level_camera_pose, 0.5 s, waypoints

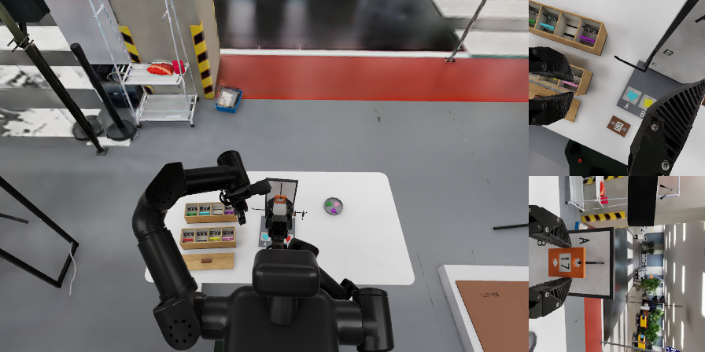R 66 1031 596, 8 17 98, 100 0 -8, 44. L -97 1104 543, 0 100 0, 37 0 -93, 17. Camera 1324, 0 82 57, 100 0 0
R517758399508517598600500492044 L476776386500600500537500407017

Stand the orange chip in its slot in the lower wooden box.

R516754395508517598600500491000 L476776386500600500537500407018
